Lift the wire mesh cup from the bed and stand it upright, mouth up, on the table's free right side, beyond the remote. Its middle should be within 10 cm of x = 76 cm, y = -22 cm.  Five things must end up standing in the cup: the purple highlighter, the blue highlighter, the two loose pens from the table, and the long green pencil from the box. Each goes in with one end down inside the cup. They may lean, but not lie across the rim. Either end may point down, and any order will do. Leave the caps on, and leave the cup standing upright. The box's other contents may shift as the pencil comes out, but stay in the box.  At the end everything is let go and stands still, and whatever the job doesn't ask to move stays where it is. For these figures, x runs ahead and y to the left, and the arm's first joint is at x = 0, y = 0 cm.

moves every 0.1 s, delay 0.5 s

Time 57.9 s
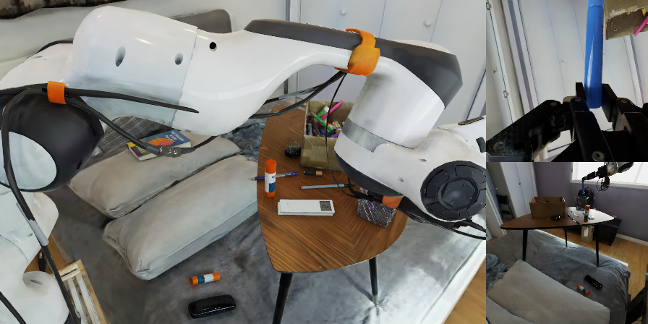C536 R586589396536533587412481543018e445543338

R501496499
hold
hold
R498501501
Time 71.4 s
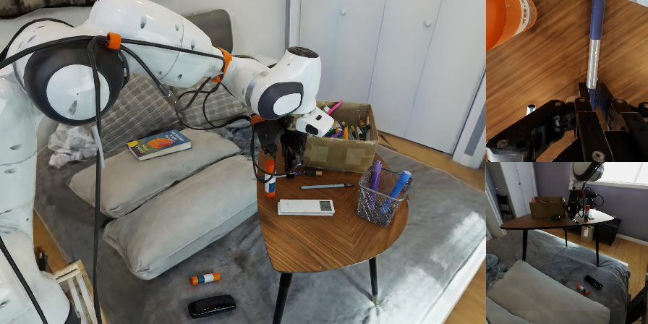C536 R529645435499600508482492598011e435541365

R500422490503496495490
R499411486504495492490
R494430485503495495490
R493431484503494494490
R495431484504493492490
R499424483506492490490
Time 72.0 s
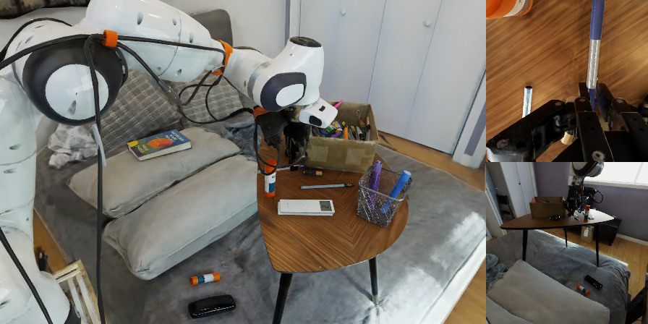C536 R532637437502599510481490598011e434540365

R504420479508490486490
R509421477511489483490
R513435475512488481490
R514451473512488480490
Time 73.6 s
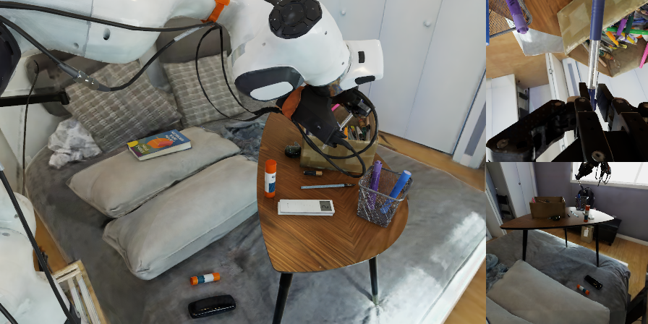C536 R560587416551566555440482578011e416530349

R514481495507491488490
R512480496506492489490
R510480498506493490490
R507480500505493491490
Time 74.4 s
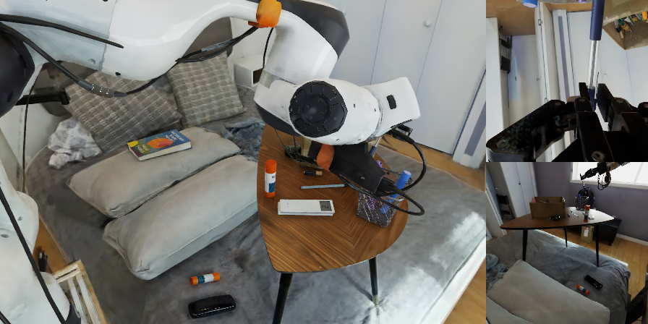C536 R573587404559544568428491568011e423531348

R503480501504494493490
R502480502504495493490
R500481503504496494490
R498481505504496495490
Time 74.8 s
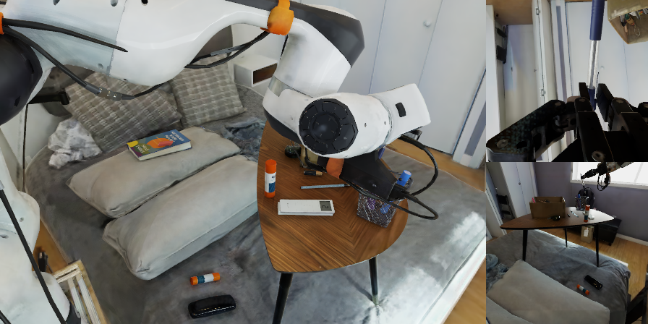C536 R576587402559539570425493566011e425532348

R496481506503496496490
R496480506503496496490
R496480505503496496490
R496483503503497497490
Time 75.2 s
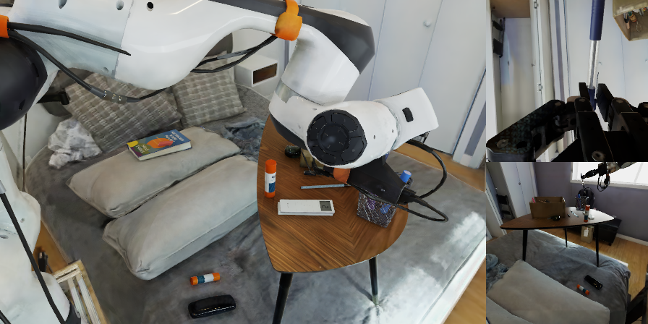C536 R578586401559536572424495565011e427533348

R496489501502498498490
R495494500
R495497500
R496499500
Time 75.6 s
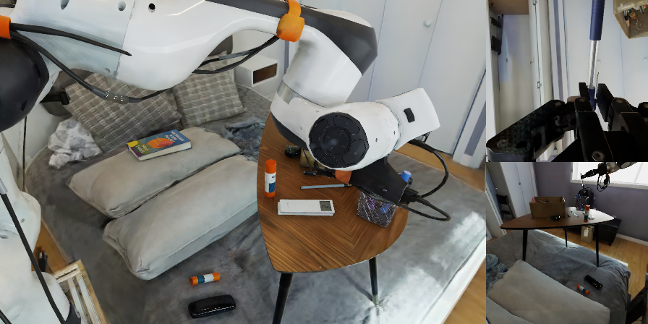C536 R578585402559535573423495564011e427533348

R496501500
R496503500
R497503500
R497503500
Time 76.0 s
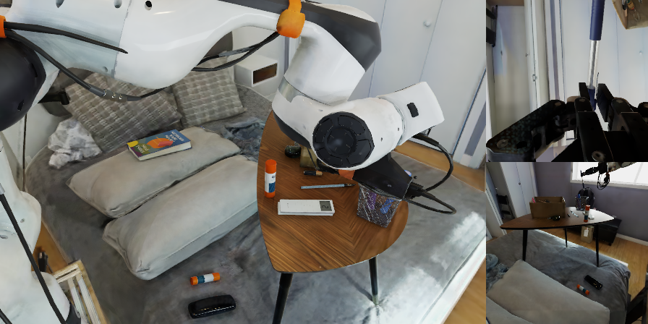C536 R578582402558532575422496562011e427533347

R498501500
hold
hold
hold
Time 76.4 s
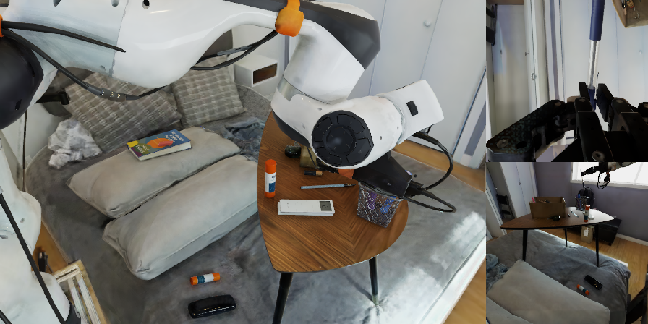C536 R577581402558531575422496562011e427533347

hold
hold
hold
R501506501
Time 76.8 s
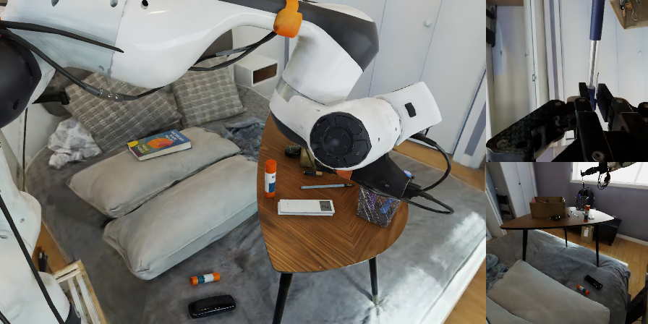C536 R577582402558532575422495562011e426533347

R501511501
R501525501
R502536501
R503546502
R505552502
R506553503
R507552502
R507547502
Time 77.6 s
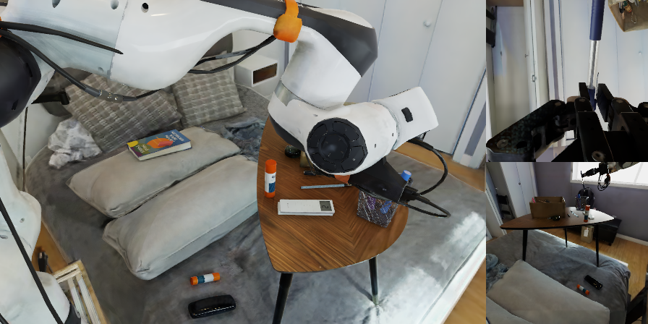C536 R576585402558532575422495562011e426533347

R507542501
R507534501
R507528501
R507520500
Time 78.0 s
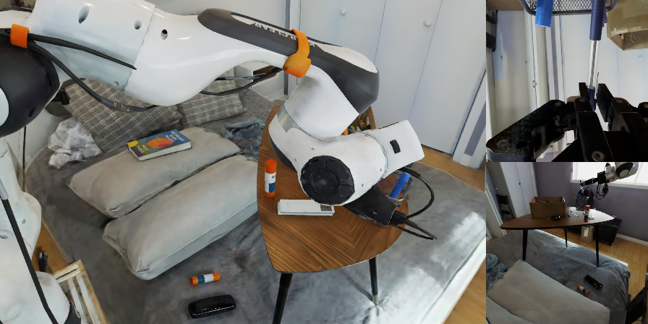C536 R575599402558532575422495562011e430534348

R506514500
R506508499
R506505499
R506503499500500499514
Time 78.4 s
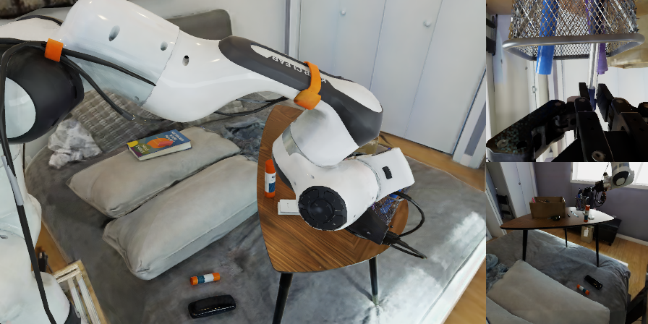C536 R576611402558532575422495562011e434537349

R506503499500500499514
R506503500500500499514
R506503500501500499506
R505503500
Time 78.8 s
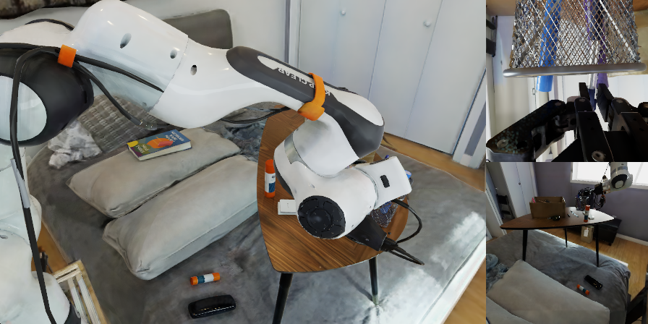C536 R576615402558532575422495562011e436538350

R505502500
R505501500
R504499501
R503499501
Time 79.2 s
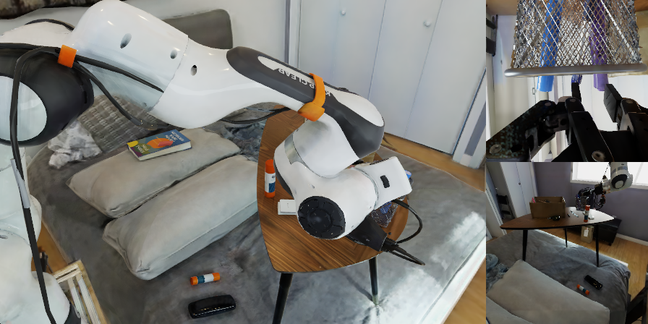C536 R576615402558532575422496562026e436538350

hold
hold
R496497496
R493493492
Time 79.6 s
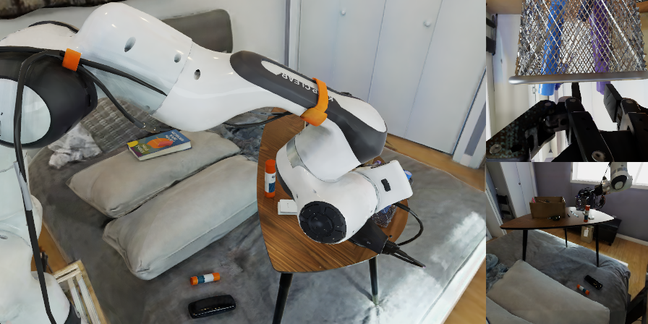C536 R577616402558532575422496562026e437539349

R483485481499502503500
R473477472498503505500
R470481478495506511500
R470489487492510517500
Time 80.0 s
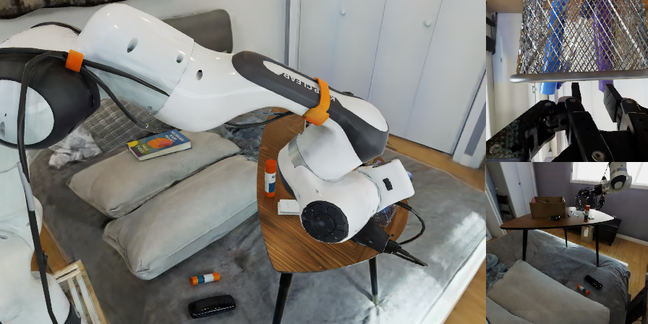C536 R577616402558531575422496562026e438539349

R473497500490513521500
R476503510490515522500
R479505515489516522500
R481505514489516522500
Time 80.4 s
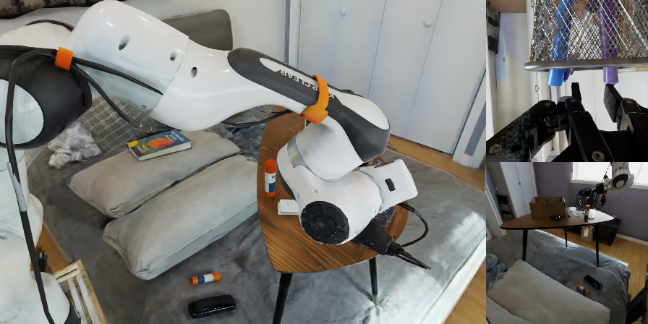C536 R577613398559532574423496563026e436538348

R483503513490517522500
R485500512490518521500
R486499511490518520500
R486498511490519520500
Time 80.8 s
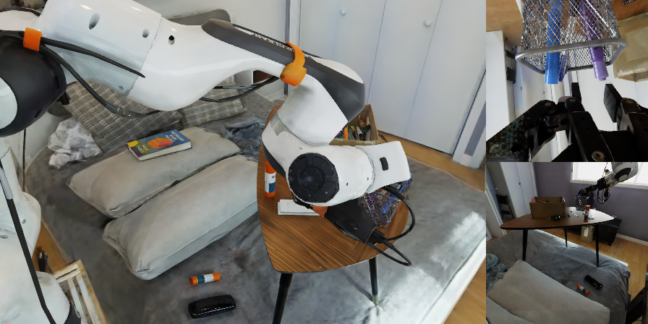C536 R572612398559549565431488572026e429534349

R487500513490519520500
R487501516491519520500
R489506517491519520500
R493511518491519519500
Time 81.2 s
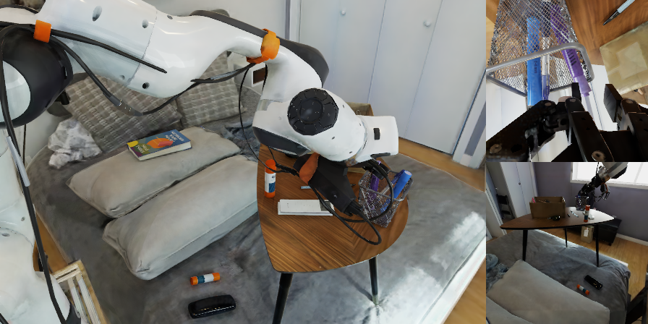C536 R569614404553568551444483581026e428534353

R496520519490518519500
R498526521489518519500
R501530520490516517500
R504529517490514513500
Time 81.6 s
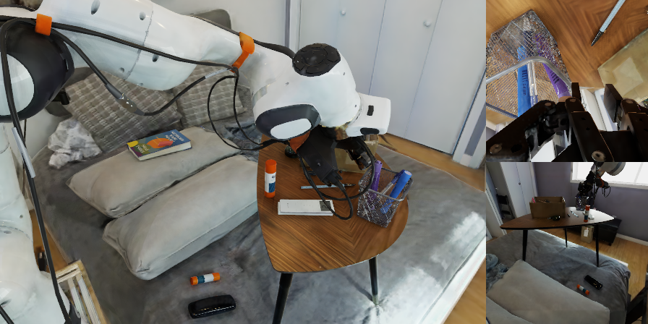C536 R564616410543583535461482590026e427534356

R506526513491512510500
R506518508493510507500
R506513505494508504500
R506509502495506502500
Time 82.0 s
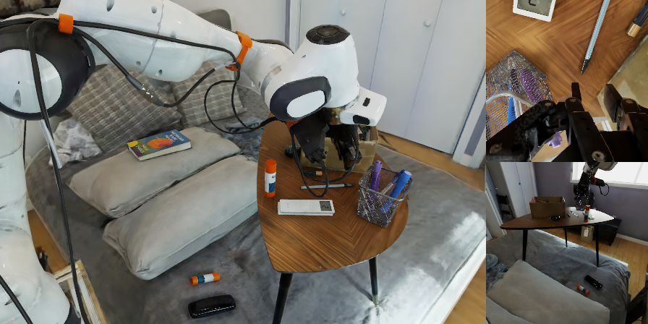C536 R559622416528593522479484596026e431538361

R505506500495505500500
R503505500496505500500
R502505499496505500500
R502503499496504500500
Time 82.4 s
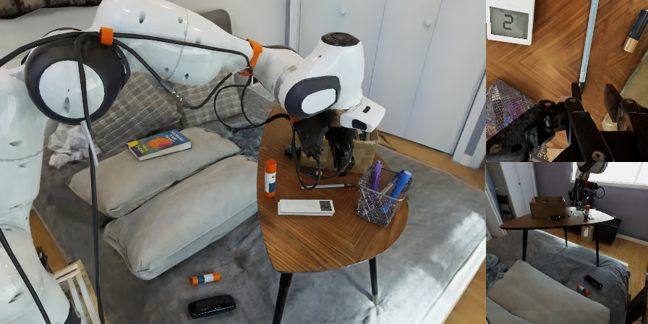C536 R559631421518597515489487599026e438544367

R502503499496504499500
R502503499497503499500
R502501499497503499500
R502499499497503498500
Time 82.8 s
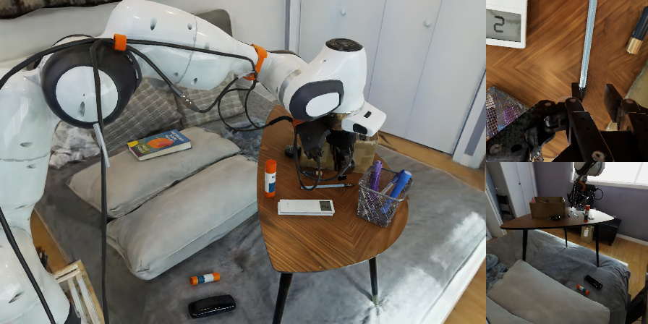C536 R560635422516598513492488599026e440546369

R503497499497503498500
R503496499497503498500
R503495499497503498500
R502495499497503498500
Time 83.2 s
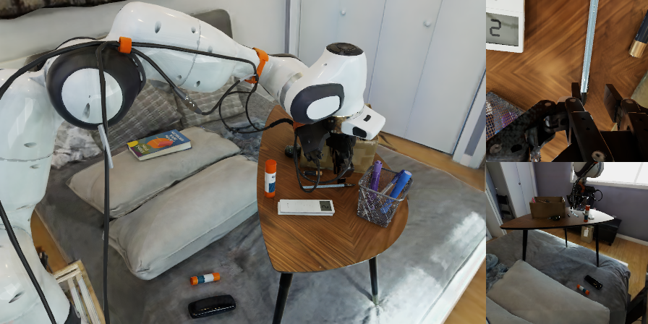C536 R559638422515598512492489599026e441547370

R502496499498503498500
R501498499
hold
hold
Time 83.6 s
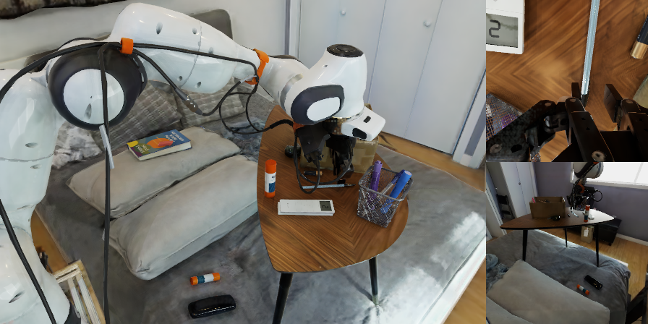C536 R560638422515598512493489599026e441548370

hold
hold
hold
hold
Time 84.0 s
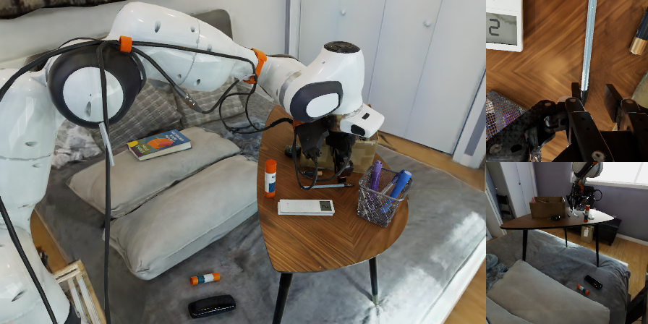C536 R560637422517598509495491599026e441548371

hold
R500503501
R501507501
R502514501500499500500
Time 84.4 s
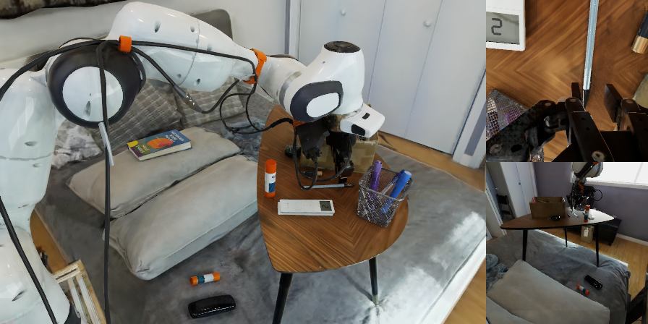C536 R560637422517598509496492600026e441548371

R504520501
R503520501
R503517501
R502513502
R501509502
R500507502
R500507502
R500506502
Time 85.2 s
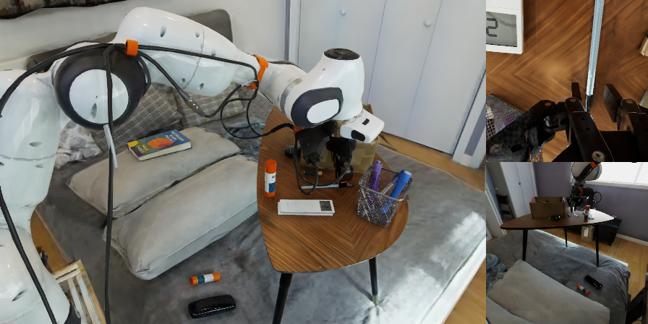C536 R561642421517598508496493600026e442549372

R499505502
R499503502502498500475
R499503502502498500475
R499503502502498500478
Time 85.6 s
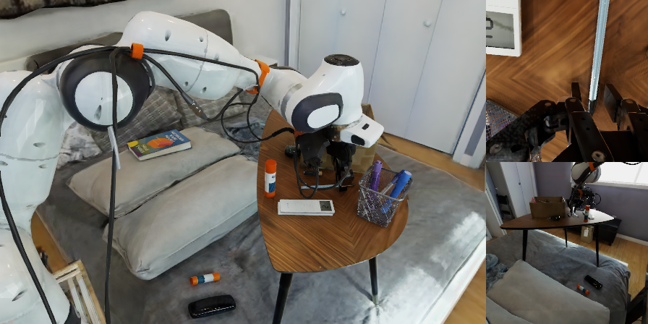C536 R562644421517598507496493600026e443550372

R498503502502498501487
R498503502502498501491
R498503501502498501492
R498503501501499501491
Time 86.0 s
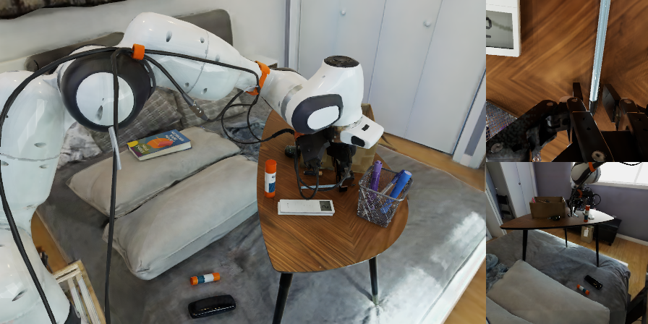C536 R562645421517598507496493600018e443550373

R497503501
R497503501
R497503501
R497503501
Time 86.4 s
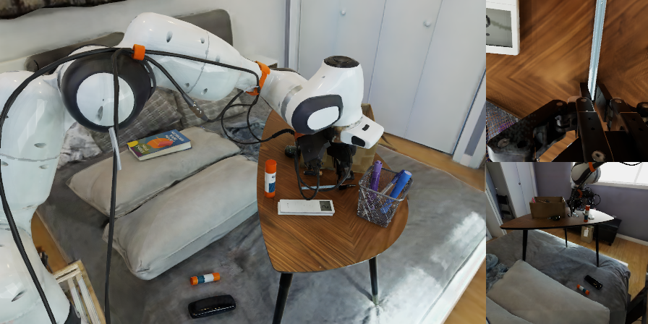C536 R562645422518598508495493600009e443550372

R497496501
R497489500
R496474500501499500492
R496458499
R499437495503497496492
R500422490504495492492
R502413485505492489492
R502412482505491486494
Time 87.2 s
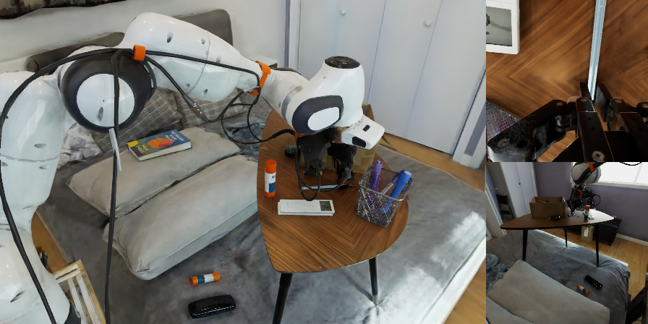C536 R562644422517598509494492599009e443550372

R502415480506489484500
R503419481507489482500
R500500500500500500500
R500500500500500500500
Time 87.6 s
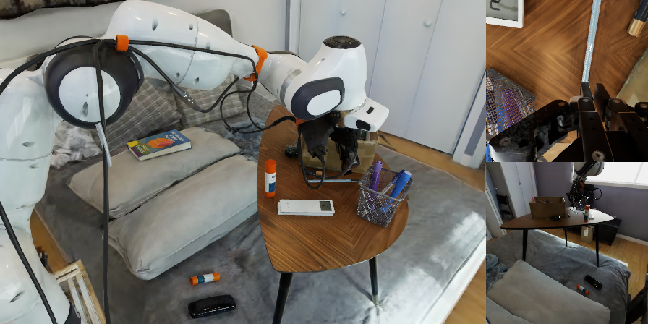C536 R564630422523596514490489599003e440546369

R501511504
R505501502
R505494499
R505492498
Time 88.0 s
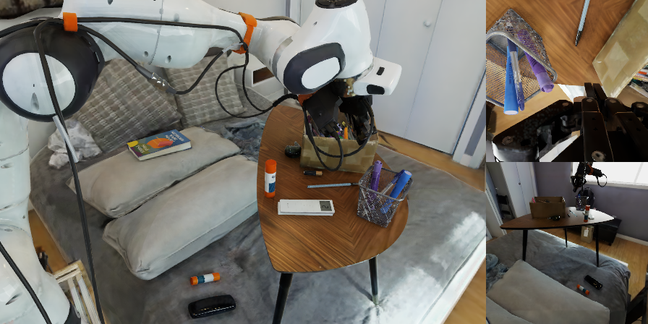C536 R567606417536591522478485596001e433539362

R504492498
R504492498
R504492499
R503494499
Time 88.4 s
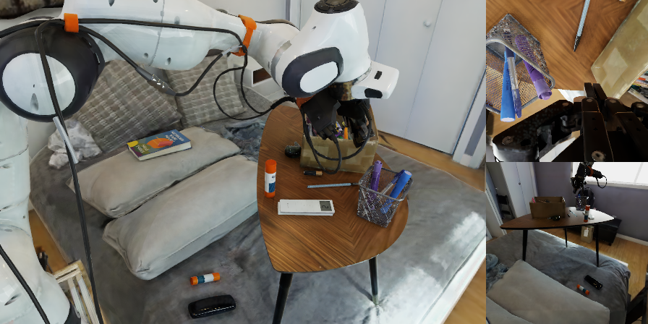C536 R566609419534591522477485596001e433539362

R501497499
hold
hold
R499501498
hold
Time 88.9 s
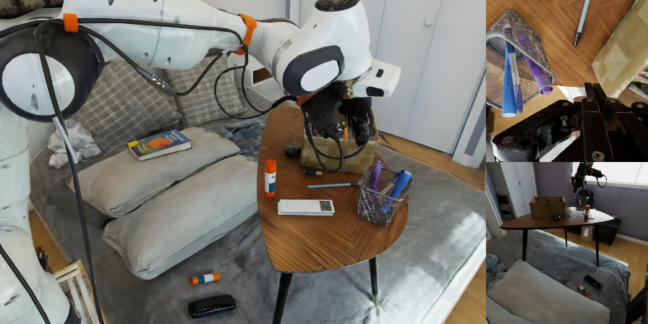C536 R567608418536591522478485596001e433539361

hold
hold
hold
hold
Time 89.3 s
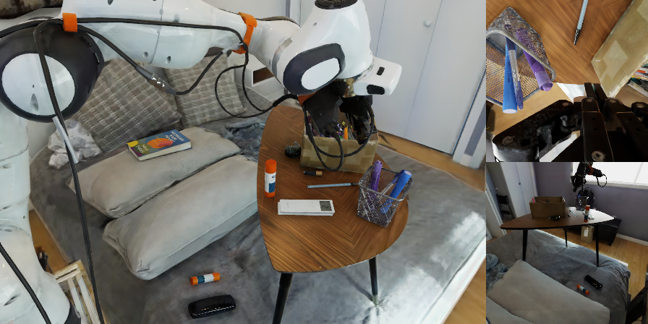C536 R568607418536591522478485596001e433539361

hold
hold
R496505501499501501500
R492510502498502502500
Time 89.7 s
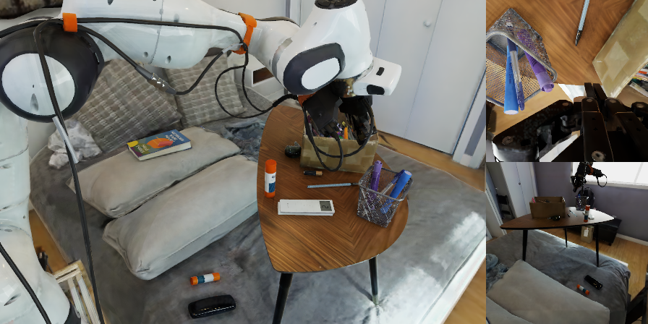C536 R567607418536591522479485597001e433539361

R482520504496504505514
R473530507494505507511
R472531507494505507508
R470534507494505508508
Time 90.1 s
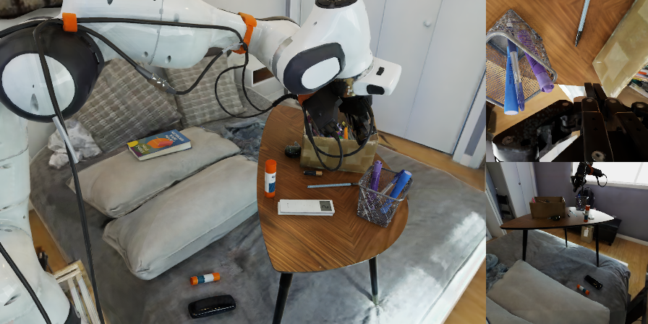C536 R567607418535591521479485597001e433539361

R469536506493505508509
R469536505493506508507
R472536504494505507505
R477533504495504506505
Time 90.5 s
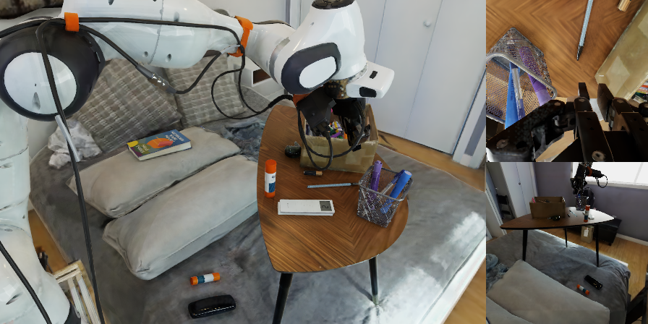C536 R563612419531594516483489598012e432539362

R481530502496504505505
R485525501497503504500
R489521501498502502500
R492518501
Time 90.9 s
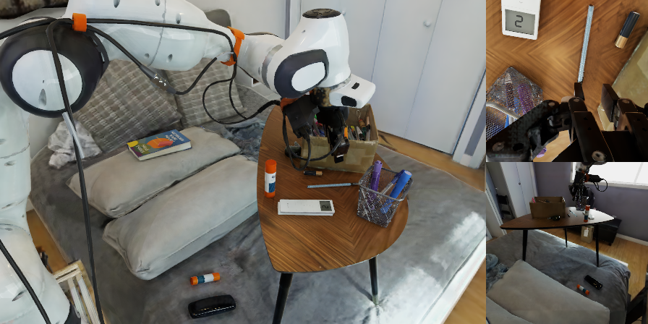C536 R554622421524597508489495599020e432539365

R493516500499501501500
R495514501
R496514501
R497511502
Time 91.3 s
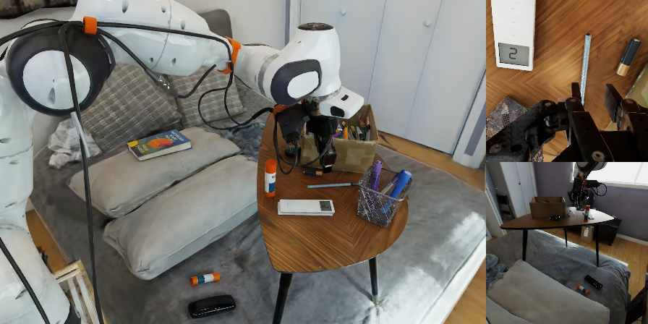C536 R549630422519598503493499600025e432540367

R498511502
R499512502
R499510503
R499508503
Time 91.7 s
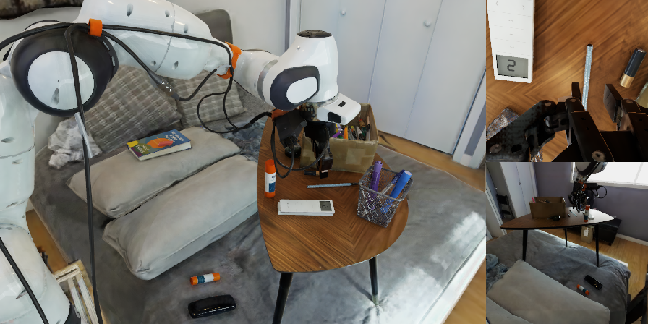C536 R548634421517599501494500600025e433541368

R500506503
R500505503
R500504503
R500504503
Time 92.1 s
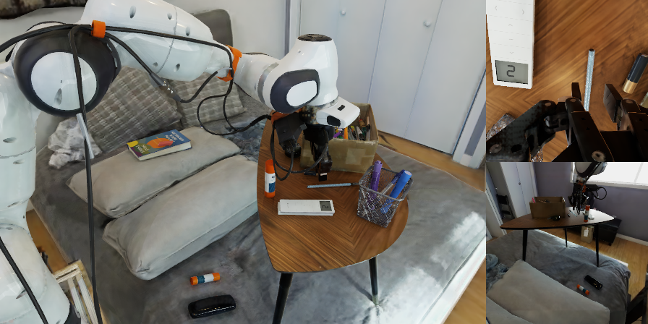C536 R547636421516599500495501600025e433541368

R499504503
R499502502
hold
hold
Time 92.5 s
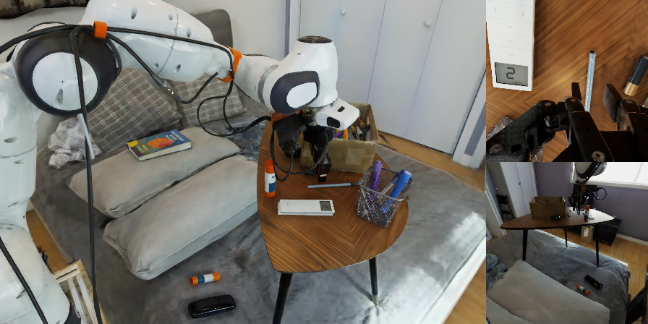C536 R547636421516599500495501600025e433541368

R499498499
R499498500
R498498500
R498498500
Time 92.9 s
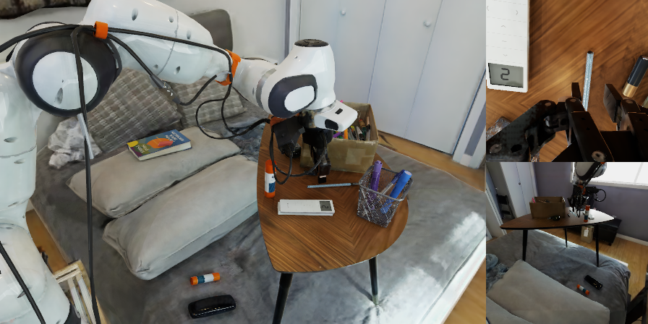C536 R547638422517598501494500600025e433541368

R498499500
R498499500
hold
hold
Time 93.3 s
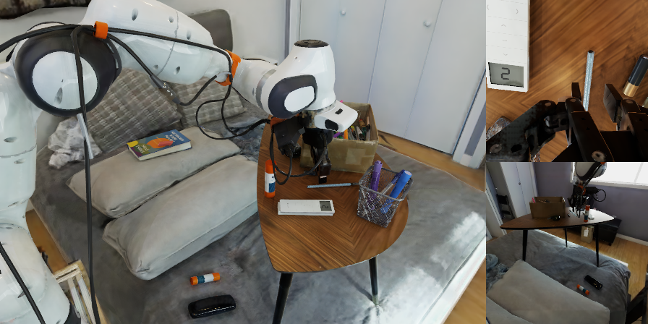C536 R548638422518598501494500600025e433541368

hold
hold
R500504501
R500508501
R501513502
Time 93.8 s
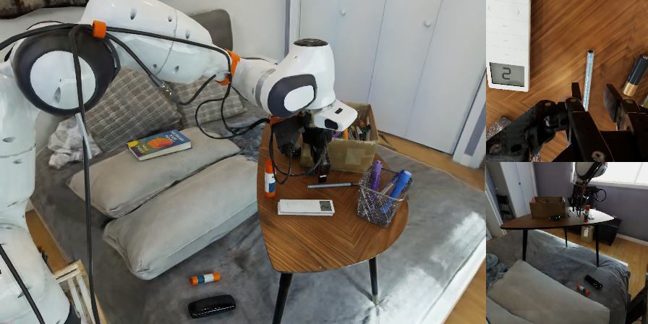C536 R547637422518598501494500600025e433541368

R502515502500499501500
R504516503
R505514504
R506514505
R507513505
R507513505
R507513504
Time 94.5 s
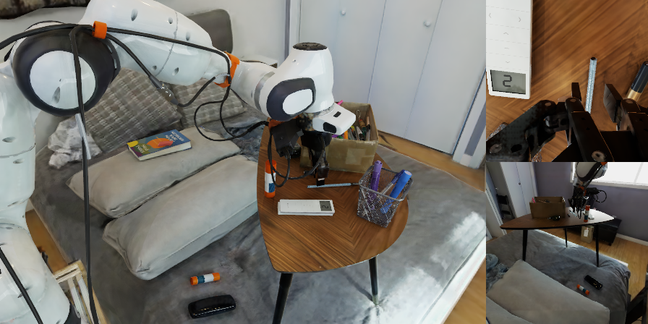C536 R546640421517599501495500600025e433541368

R507512504
R506511504
R506509504
R506507504
